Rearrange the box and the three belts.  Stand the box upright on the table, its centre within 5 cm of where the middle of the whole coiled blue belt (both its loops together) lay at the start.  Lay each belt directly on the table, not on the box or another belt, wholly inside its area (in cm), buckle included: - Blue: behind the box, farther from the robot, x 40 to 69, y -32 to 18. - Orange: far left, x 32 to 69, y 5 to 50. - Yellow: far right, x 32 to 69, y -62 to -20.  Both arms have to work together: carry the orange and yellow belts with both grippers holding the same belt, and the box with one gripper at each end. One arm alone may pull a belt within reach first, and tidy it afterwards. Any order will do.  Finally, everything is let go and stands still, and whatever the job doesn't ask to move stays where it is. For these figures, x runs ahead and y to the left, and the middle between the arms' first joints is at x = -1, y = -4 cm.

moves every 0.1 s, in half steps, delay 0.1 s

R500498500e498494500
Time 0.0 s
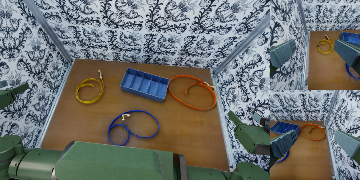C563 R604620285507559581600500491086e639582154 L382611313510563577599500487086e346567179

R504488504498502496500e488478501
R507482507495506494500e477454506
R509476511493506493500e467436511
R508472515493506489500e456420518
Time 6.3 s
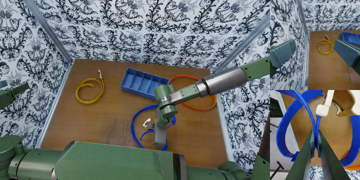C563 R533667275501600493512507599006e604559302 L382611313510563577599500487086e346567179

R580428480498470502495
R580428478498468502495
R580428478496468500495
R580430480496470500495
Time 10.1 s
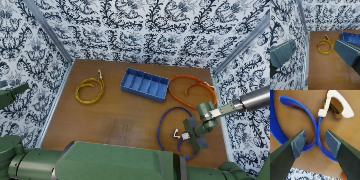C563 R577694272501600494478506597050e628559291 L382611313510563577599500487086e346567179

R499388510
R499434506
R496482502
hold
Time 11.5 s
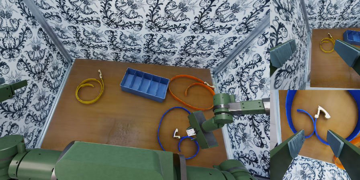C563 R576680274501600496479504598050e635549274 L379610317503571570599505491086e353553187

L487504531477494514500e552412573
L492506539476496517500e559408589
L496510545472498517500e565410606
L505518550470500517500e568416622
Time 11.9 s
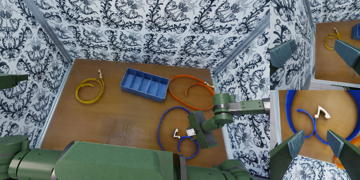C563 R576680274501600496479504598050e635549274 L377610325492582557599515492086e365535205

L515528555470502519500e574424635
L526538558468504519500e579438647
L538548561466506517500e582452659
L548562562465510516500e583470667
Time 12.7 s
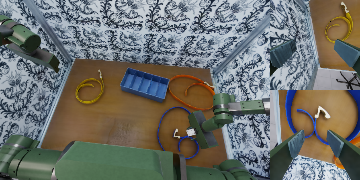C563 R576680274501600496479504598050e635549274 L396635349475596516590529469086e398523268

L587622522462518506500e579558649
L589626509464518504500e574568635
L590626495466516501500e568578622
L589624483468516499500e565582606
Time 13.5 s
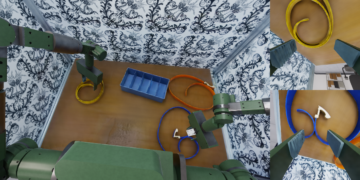C563 R576680274501600496479504598050e635549274 L431682346474594477580507440086e424551313

L547562467483508496500e530554535
L534544475488506497500e520538524
L521524484492504499500e512524515
L507510493e505510506
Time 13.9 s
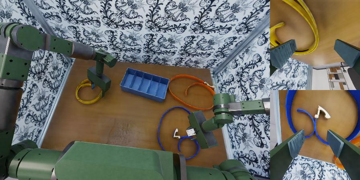C563 R576680274501600496479504598050e635549274 L439692340475592469577500436086e429560320

hold
hold
hold
hold
L498510498500500500460
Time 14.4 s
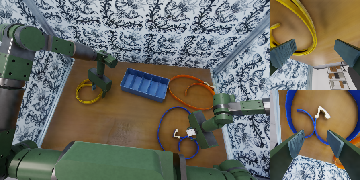C563 R576680274501600496479504598050e635549274 L439692340475592469577500436086e429561321

L493522495500500500460
L491526491500500500470e472514521
L491526491500500500488e462516526
L493520495500500498494
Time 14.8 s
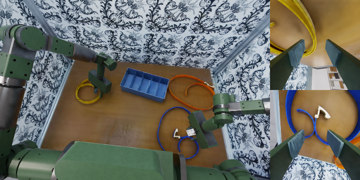C563 R576680274501600496479504598050e635549274 L438697339475591469577500436043e427563323

L493520493
L493522493
L493522493e478516518
L493520495e476516518
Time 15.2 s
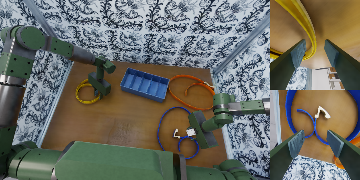C563 R576680274501600496479504598050e635549274 L437701337475592469577499437042e424565325

L493518495
L495516494
L498508496
L498502498500500500460
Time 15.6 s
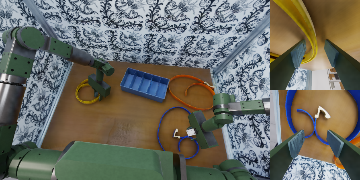C563 R576680274501600496479504598050e635549274 L436704336476592468577499437042e422567327

L498500500500500500460
L500500500500500500475
L500502500500500500494
L500502500500500500495
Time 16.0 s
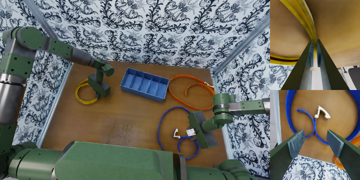C563 R576680274501600496479504598050e635549274 L436704336475592468577499437006e422567327

L500500500500500500495
L500484478
L497466454
L497476468
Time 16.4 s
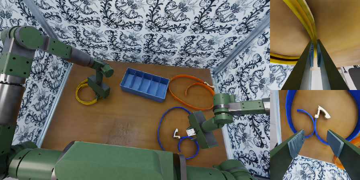C563 R576680274501600496479504598050e635549274 L435701331475592469577499436006e422565326

L499492494e488494499
Le488502505
hold
hold
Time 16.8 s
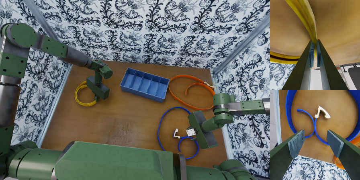C563 R576680274501600496479504598050e635549274 L436700331476592469577499437006e421562324

hold
L505504487e506498495
L515510452500500498495e521490486
L525514407500498496495e536480474
L521514371498494496495e549474463
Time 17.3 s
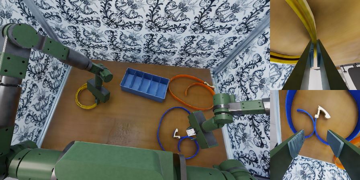C563 R576680274501600496479504598050e635549274 L438702320477592468578498437006e425561321

L509512348498494496496e558472454
L493508344500490498495e561474450
L475502352500488502495e559478448
L465496373501488506494e554484452
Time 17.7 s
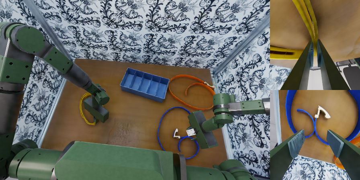C563 R576680274501600496479504598050e635549274 L437704288480592466583497444007e436556313

L464494403501490506494e542488462
L474496442502494504495e526494475
L490498479e509496491
hold
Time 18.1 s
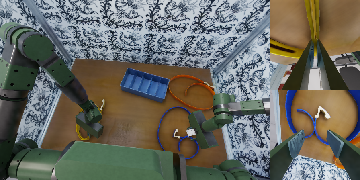C563 R576680274501600496479504598050e635549274 L432703274480591465585499448006e442554307

hold
hold
hold
L500500500500500500526
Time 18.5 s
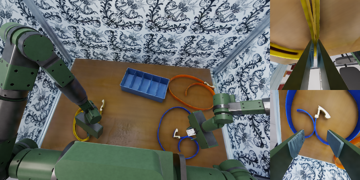C563 R576680274501600496479504598050e635549274 L432703274480591465585499448006e443554307

L500500500500500500526
L500500500500500500514
hold
hold
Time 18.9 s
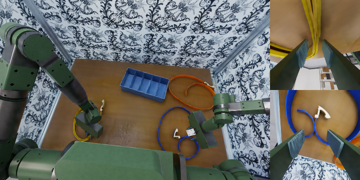C563 R576680274501600496479504598050e635549274 L432703274479591465585499448031e441552306

hold
L510456517500500500520
L519412532500500500520
L526398542500500498506e391424471
L526398542e386440481
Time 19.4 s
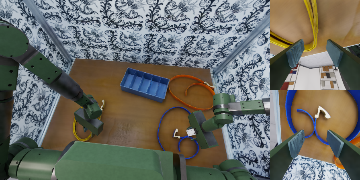C563 R576680274501600496479504598050e635549274 L435689279479591465585499448051e432544302

L515442525
L503484508
hold
hold
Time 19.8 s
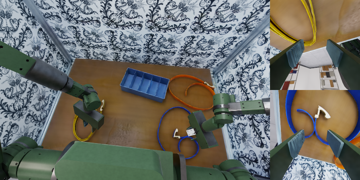C563 R576680274501600496479504598050e635549274 L438681282480592465585498448051e421538300

hold
R500500504e504502500
R497500514500496502500e502504504
R491500527500490502500e499506510
R486500542502486500500e494510521
R483500552502482500500e492514525
R480500562502478502500e493516529
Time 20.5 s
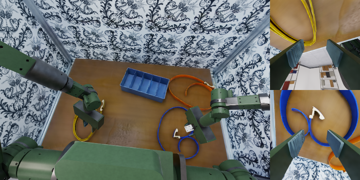C563 R574680283501600497469503595050e634551277 L438681282480592465585498448051e421538300

R477500569502474502500e491518531
R473500577502472502500e487520535
R472502581502470502500e488524539
R472502583502468502500e488528539
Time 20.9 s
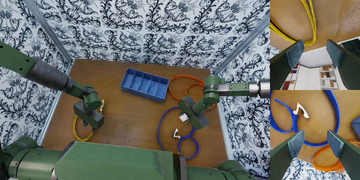C563 R569680299500600499449501586050e632555284 L438681282480592465585498448051e421538300

R472502583500468502500e486528540
R470502583500468502500e484530540
R470502583500468504500e486534540
R472504581500468504500e486534538
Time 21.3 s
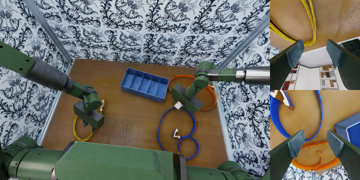C563 R562680318498600500429499571050e629562293 L438681282480592465585498448051e421538300

R475506577500470504500e486534538
R475506571498470504500e485536536
R476504567498472504500e485536534
R480506560500474504500e487532529
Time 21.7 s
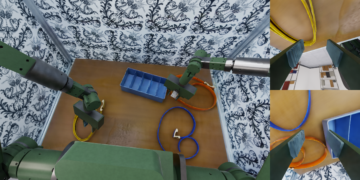C563 R557680333495600499415496553050e626568300 L438681282480592465585498448051e421538300

R483506554500476504500e486530525
R486506546498478504500e488528523
R488506537498482502500e490526519
R491506529498486502500e492520517
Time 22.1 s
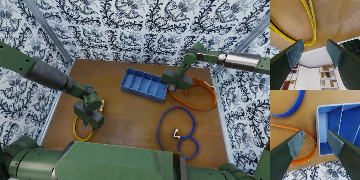C563 R554681344493600498408494538050e624574304 L438681282480592465585498448051e421538300

R492504521500490502500e495514511
R495502513e497508506
R498502504e498502502
hold
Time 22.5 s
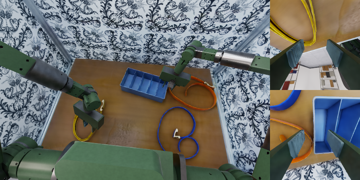C563 R553682346492600498406493534050e623576306 L438681282480592465585498448051e421538300

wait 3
L507502509e504502502
L527504531504502498500e503510512
L554506559505502493500e501518526
L577508585507502489500e500530540
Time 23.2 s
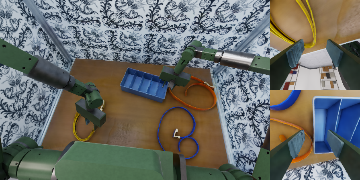C563 R553682346492600498406493534050e623576306 L443682289482593467585498447051e421541304

L591510609509502489500e499540550
L601508627511500487500e500548556
L606504638513496487500e498554559
L601500649513492487500e498562560
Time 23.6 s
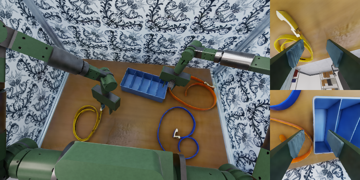C563 R553682346492600498406493534050e623576306 L464683316491597476585495447051e421550314

L589498652513490487500e496566561
L573496651513486491500e498568557
L555496647511482493500e499568550
L536498635509480493500e496566545
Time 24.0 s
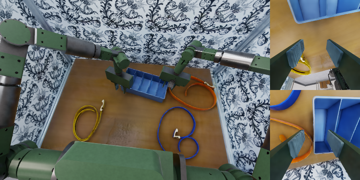C563 R553682346492600498406493534050e623576306 L481682349500599485589493455051e420563325

L520502617508480495500e496560539
L508504596506482497500e499552530
L499504568502486500500e500538520
L498504538500492500500e499522512
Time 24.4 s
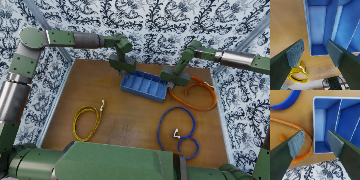C563 R553682346492600498406493534050e623576306 L483682370504599489594493467051e420573331

L499504512e498508504
hold
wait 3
R500512500500498500495 L500512500500500500495
R500524500498498500495 L500524500500500500495
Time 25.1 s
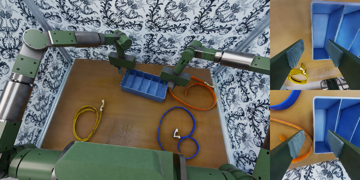C563 R553683346492600498406493533048e623577307 L482683372504599490595493468049e421575332

R500528502 L500526498
R502528502 L500526498
R500528500500498500500 L500528500
R500530500 L500528500
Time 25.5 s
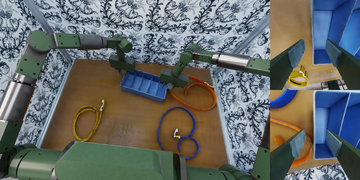C563 R553689347492600497406493532046e622580308 L482689371504599489595493468047e424575332

R500530502 L500528500502498500500
R502528502 L500528500
R500516500500498502460 L500516498500500500460
R500504500500498502460 L500504498500500500460
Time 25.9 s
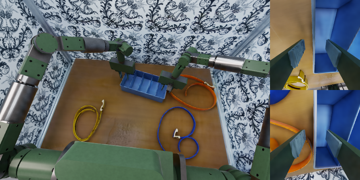C563 R553694347492600497405493531030e622583310 L482694371504599490595493469031e428576331

R500500500500500500470 L500500500500500500470
R500500500500500500490 L500500500500500500489
hold
hold
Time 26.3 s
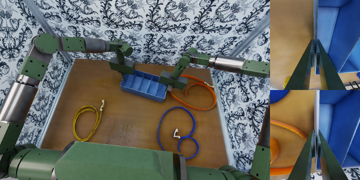C563 R554694347492600496405494532004e623581309 L481694371503599490595494468004e427573329

hold
R497454488 L497454488
R494408477 L493408475
R483406453 L485404447502498498497
R477426428500498500498 L478424422
R476432420500496500498 L476428416500498500497
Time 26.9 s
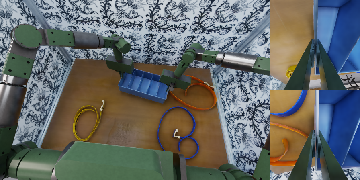C563 R551678336492600495405494531004e624572303 L478678359504599490595493470004e422560322

R476430422 L476428418500498500497
R476430422 L476428416502498500497
R476430422502496500498 L476428416502496500497e444434445
R486460457 L487458453e457468474
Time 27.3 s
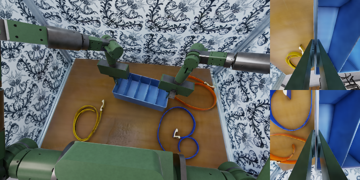C563 R546664319493600495405494529003e624563296 L473663340503599490596494472004e416546311

R495488490 L497488488
hold
hold
hold
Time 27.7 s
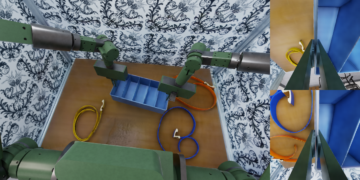C563 R546662318493600496404494529004e624559294 L472661339504599490596494472004e412542309

R497506490 L497506490
R494510480 L494510480
R492512479 L494510477
R494512479 L494510477500498498497e482500504
R494512477 L496512476e481502508
